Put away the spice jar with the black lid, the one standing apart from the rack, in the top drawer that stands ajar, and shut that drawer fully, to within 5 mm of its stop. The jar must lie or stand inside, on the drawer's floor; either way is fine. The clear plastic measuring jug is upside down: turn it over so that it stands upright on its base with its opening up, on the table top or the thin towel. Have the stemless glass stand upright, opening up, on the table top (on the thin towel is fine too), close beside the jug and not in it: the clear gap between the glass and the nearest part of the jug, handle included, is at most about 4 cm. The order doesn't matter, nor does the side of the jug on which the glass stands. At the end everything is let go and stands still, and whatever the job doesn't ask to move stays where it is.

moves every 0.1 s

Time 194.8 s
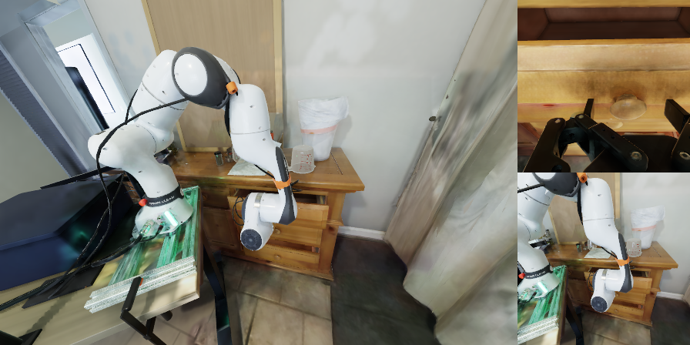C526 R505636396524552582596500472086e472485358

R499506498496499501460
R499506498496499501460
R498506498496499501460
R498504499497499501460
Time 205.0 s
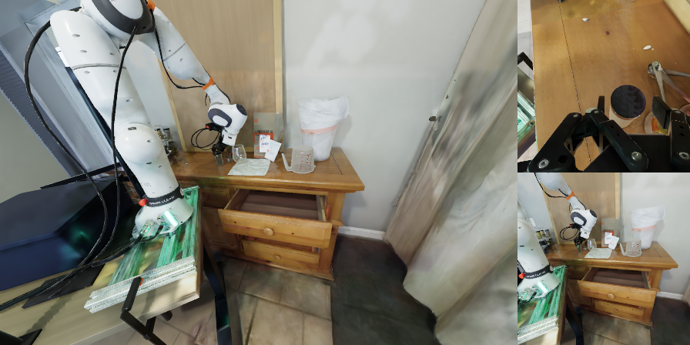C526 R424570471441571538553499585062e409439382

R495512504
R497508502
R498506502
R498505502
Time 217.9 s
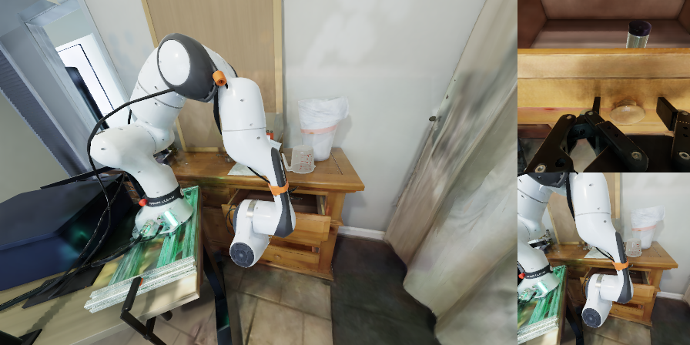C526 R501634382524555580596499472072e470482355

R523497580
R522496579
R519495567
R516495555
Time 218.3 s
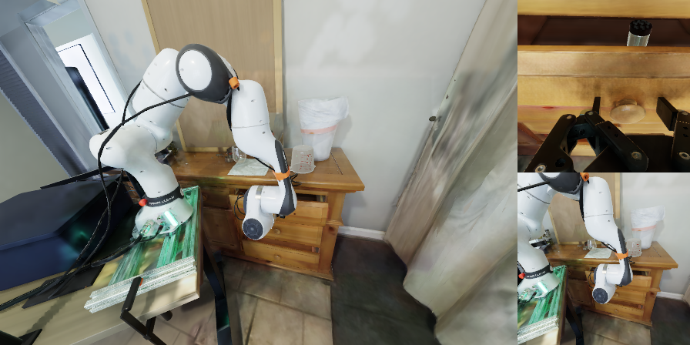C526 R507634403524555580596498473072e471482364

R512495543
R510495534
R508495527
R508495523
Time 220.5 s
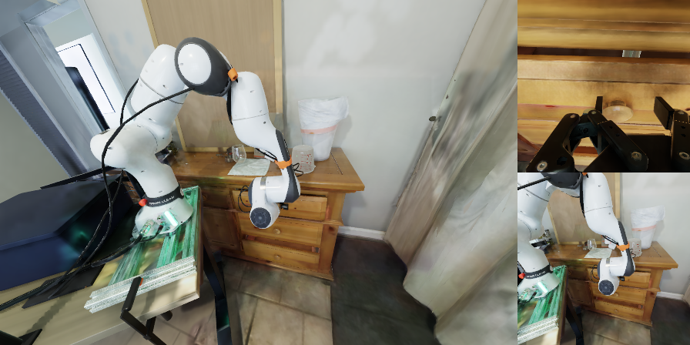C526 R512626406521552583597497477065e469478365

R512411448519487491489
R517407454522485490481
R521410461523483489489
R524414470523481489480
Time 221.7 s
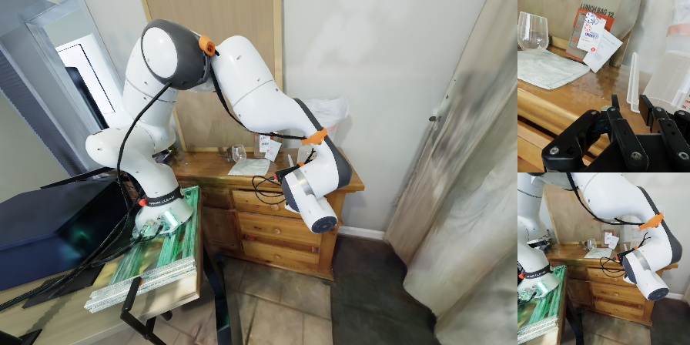C526 R529578404496506600597476506032e466476351

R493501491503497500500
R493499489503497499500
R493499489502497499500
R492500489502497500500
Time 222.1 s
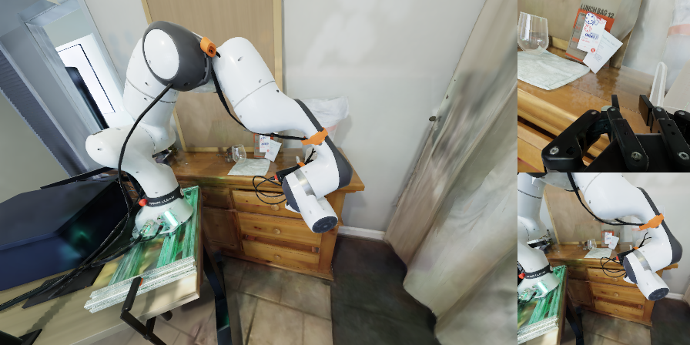C526 R530577405495505600597476506032e466477351

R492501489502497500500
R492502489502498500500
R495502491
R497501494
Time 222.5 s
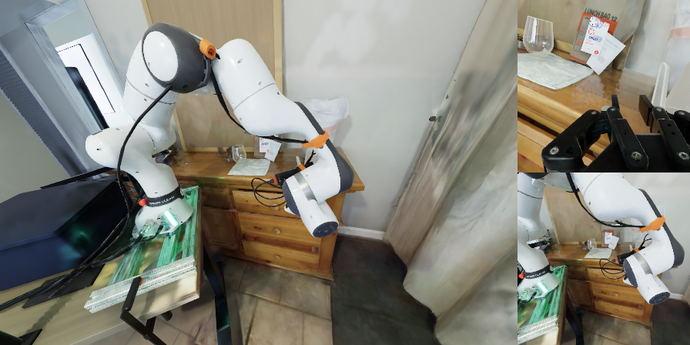C526 R528578402494503600597476507032e467478350

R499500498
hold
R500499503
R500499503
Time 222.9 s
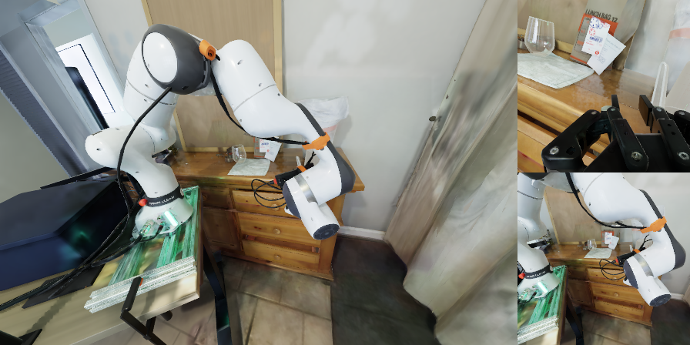C526 R528578401493503600597475507032e467478350

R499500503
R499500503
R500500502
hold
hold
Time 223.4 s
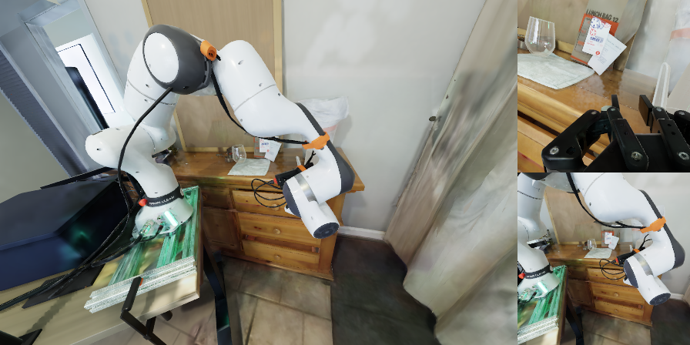C526 R528578402493503600597475508032e467479350

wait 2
R514497497499497500500
R528495495499493500500
R538493493499491500500
R543494493500489502500
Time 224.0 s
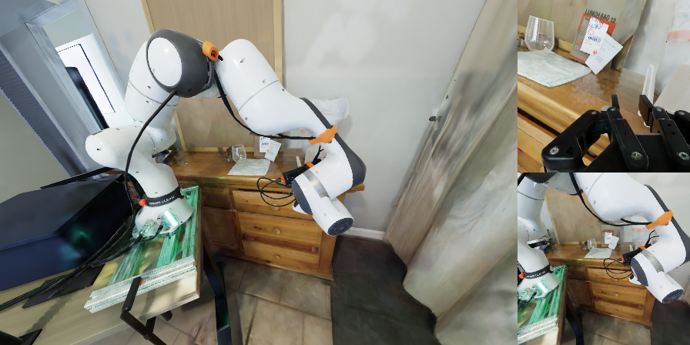C526 R534575401488505599596473513032e468481350

R537498495501490502500
R530502496502491503500
R521505497502493503500
R516505497502495503500
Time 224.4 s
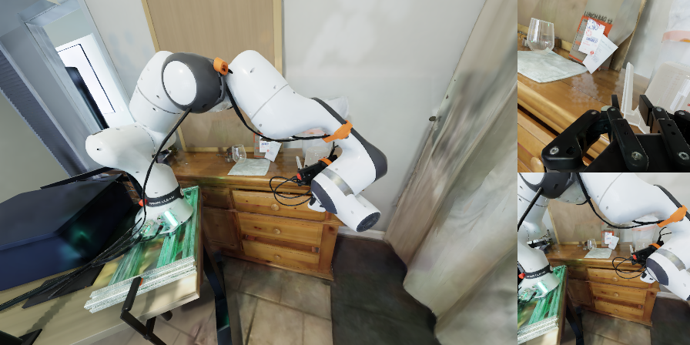C526 R542574400481505598594474519032e472488349

R510504498502497503500
R507502498501498502500
R504500499501498502500
R503499499501498502500
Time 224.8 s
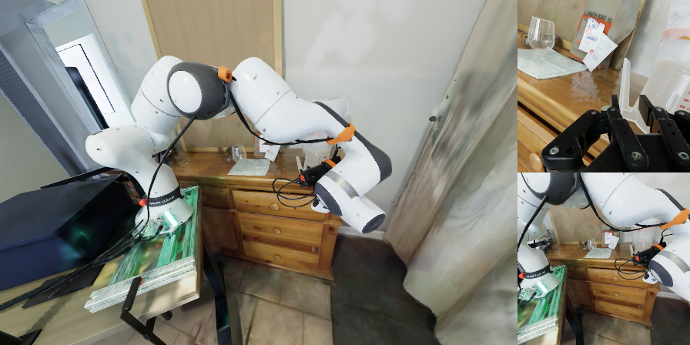C526 R544575399480505598594473521032e473492349

R502499499501498503500
R502499500501499503500
hold
hold
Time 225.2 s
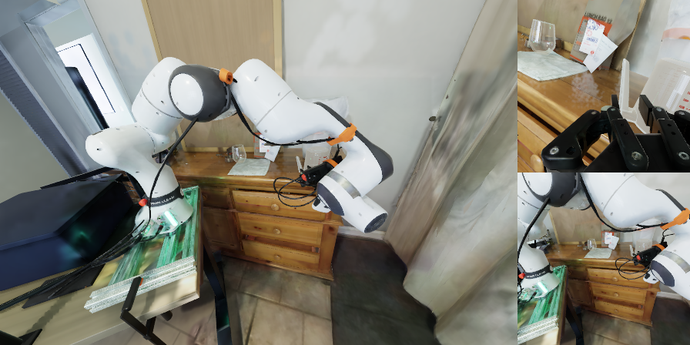C526 R544575400479504598594475522032e473493349

hold
R501499498
R500499498
hold
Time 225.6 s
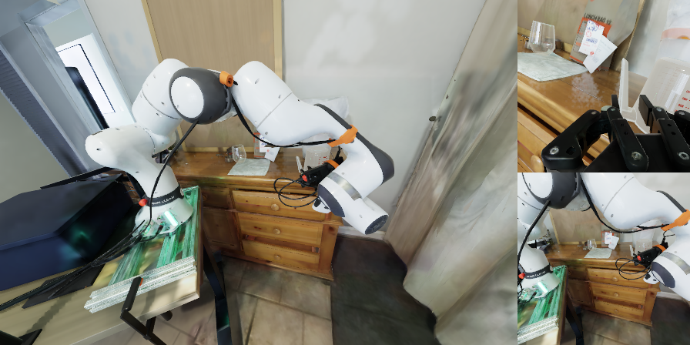C526 R545575399479503598595476521032e473494349

hold
hold
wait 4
R498497515
R496494530
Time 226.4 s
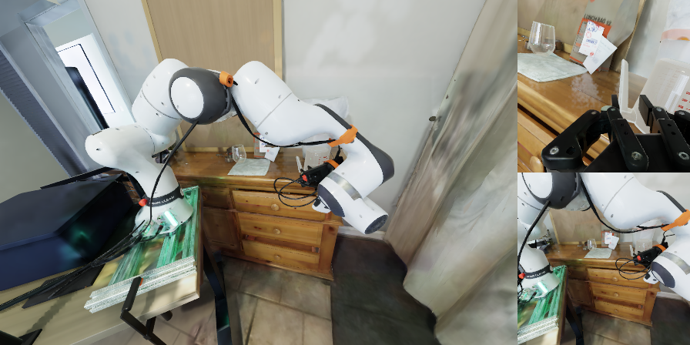C526 R544574400478503598594475522032e473493349

R493494540
R492496546
R493498542
R495499537498504499500
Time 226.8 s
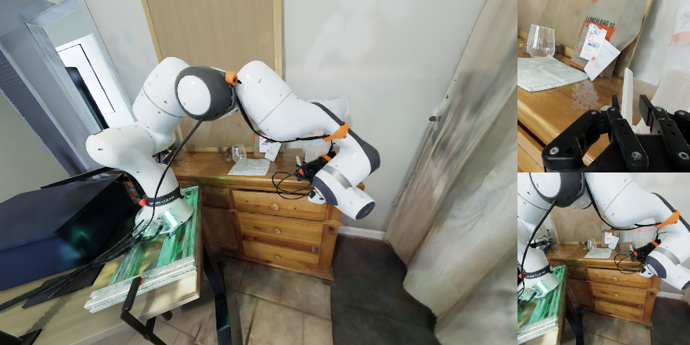C526 R542573412474502597594476525032e474492353

R497499527498505499500
R498499519499505499500
R499499511499505499500
R501499506499506498500
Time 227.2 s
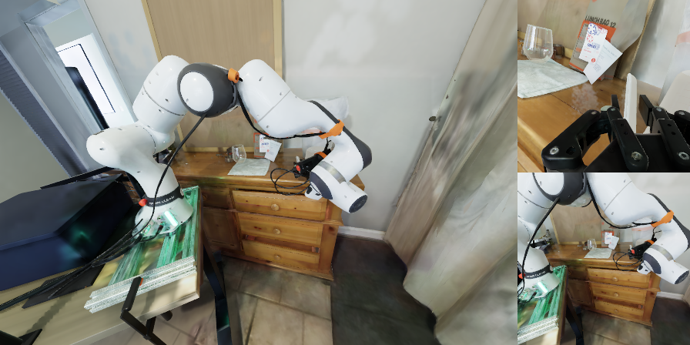C526 R540573417474502596594477526032e474490355

R502499504499506498500
R503499504499506498500
R503499504499505498500
R503499503499505498500
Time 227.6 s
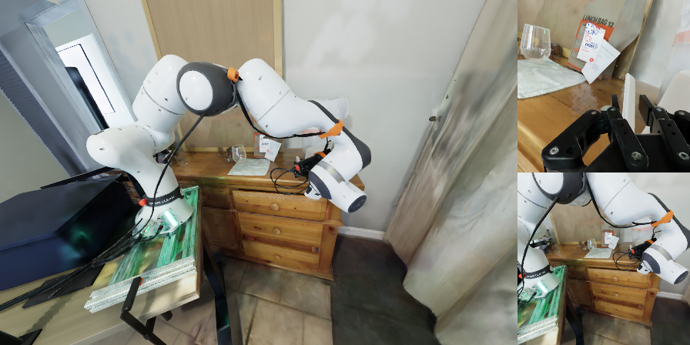C526 R541573417476502597594476524032e473489355

R500500503499504498469
R498500503499503499469
R497501502499501500472
R498502501499500500481
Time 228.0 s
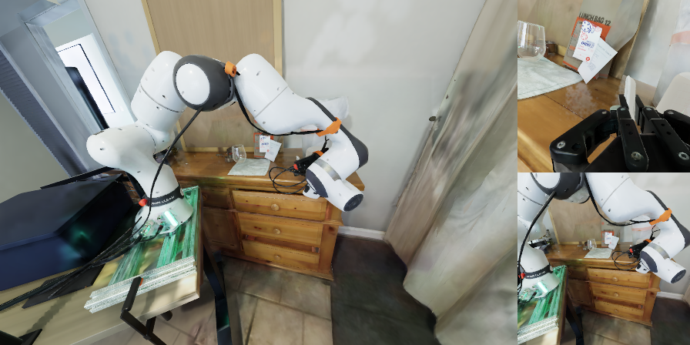C526 R541573418479503598594475522013e472487356

R499502500499500500488
R500502499500500500488
R500502499500500500488
R501502499
R501502499
R501502499
R501502499
R500492496
R499482493
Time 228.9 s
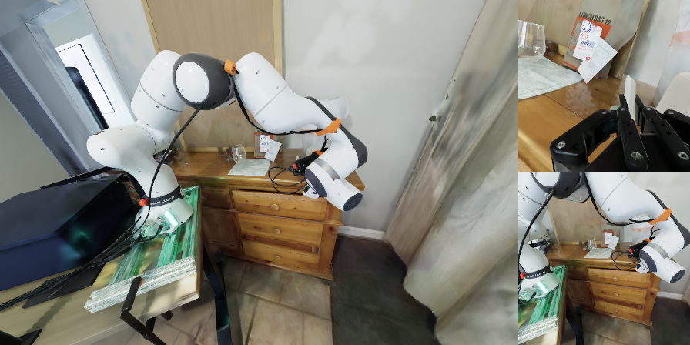C526 R541573418479504598594475521013e472486356

R498477491
R497473492
R495473494
R494475496502498502490
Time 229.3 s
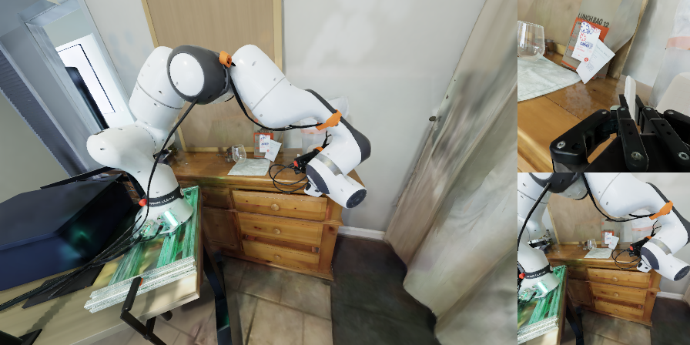C526 R542569416480506598594473521013e471483356

R493480498502498503490
R493484498502498503490
R493487499502498503490
R493488499502498503490
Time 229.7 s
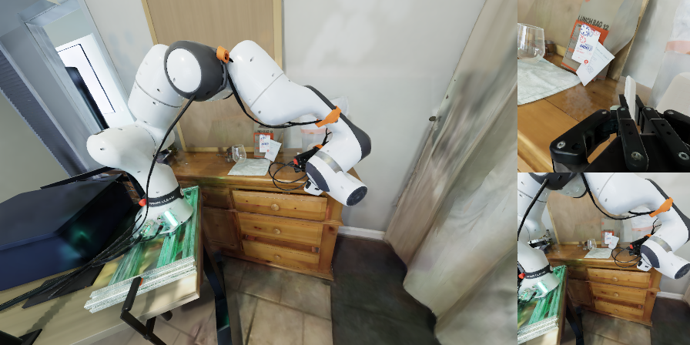C526 R542567416480506598594473521013e470482356

R494488499502498503490
R494488498502498503490
R495489498502498502490
R497492498
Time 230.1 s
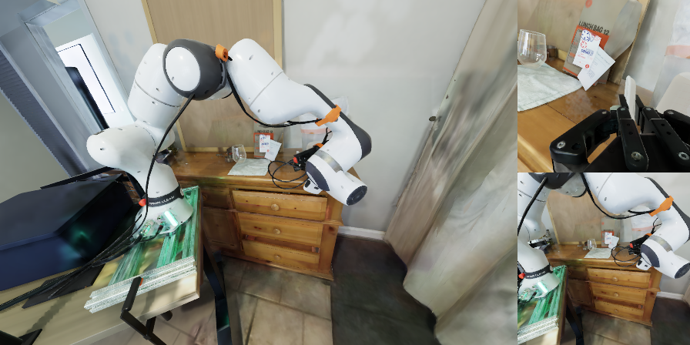C526 R541565416479504598594475521013e470481356

R498496498
R498499499
R498501501
R499502501
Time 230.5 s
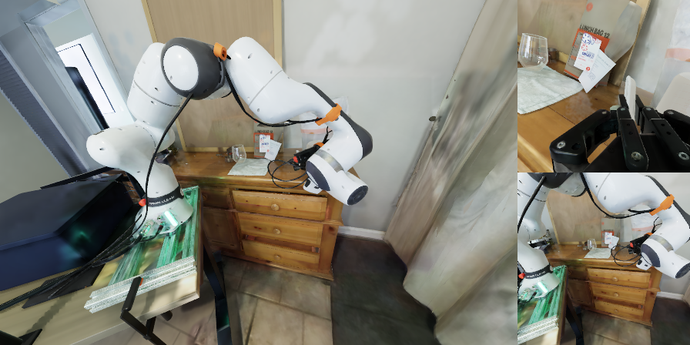C526 R540564415478503598594475522013e469481355

R500501501
R500501501
R501502500
R501502500
R501502500
R501502500
R501502500
R509499501503502484490
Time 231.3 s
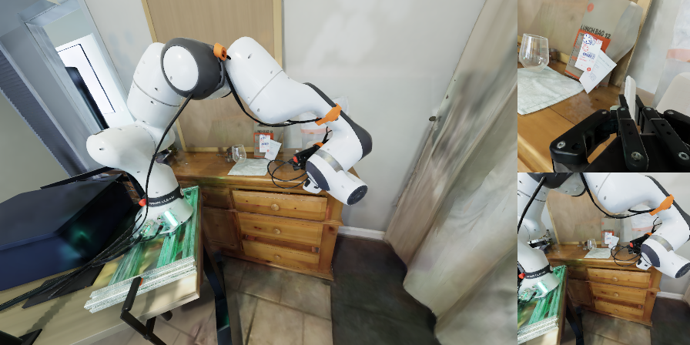C526 R540564415478503597594474522013e469481355

R516496502505503468490
R526493504508504450490
R533490504509505439490
R540487504510506433490
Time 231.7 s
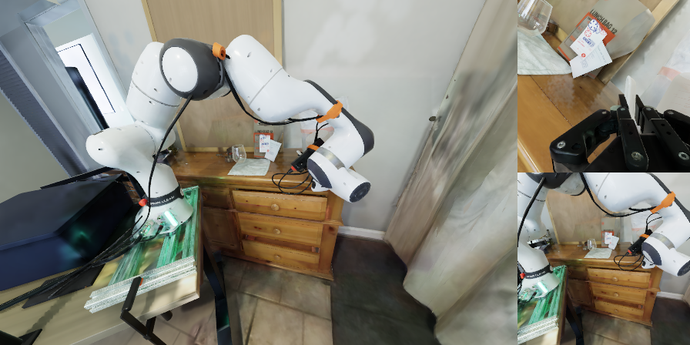C526 R544563416481504598573433517013e469480354

R544486504510506430490
R548487503509506429490
R551488501509506429490
R557492499508506429490
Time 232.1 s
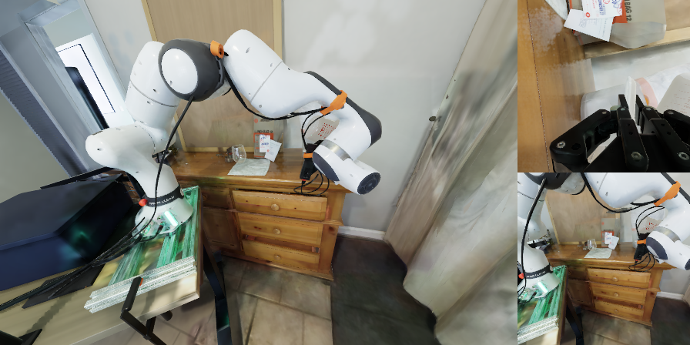C526 R555558416488506599512401507013e469481353

R562496496507506428490
R569502493506506428490
R573506490505506428490
R574510489504505428490
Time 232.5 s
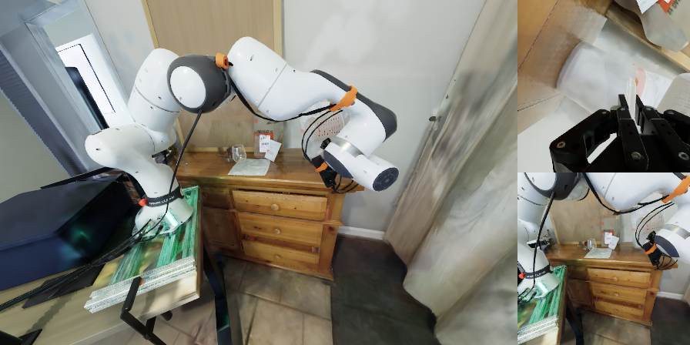C526 R571556414497507600444417504013e472488352

R572513489503505428490
R566516490501504427490
R561518491500504427490
R552520493500504433490
